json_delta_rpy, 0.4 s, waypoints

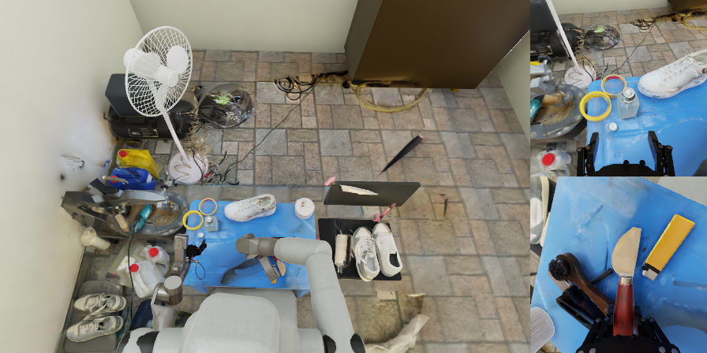R 357 -98 34, 11 -40 -91, -41 81 -41, 27. L 366 240 194, 81 -11 -58, -12 -99 1, 70. Camera 70 -48 1410, 45 -1 -89, 1 -100 1

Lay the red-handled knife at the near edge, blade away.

{"right": {"position": {"x": 1.3, "y": -0.1, "z": 65.4}, "rotation": {"roll": 0.1, "pitch": -0.1, "yaw": -0.1}, "grip": 0.00}}
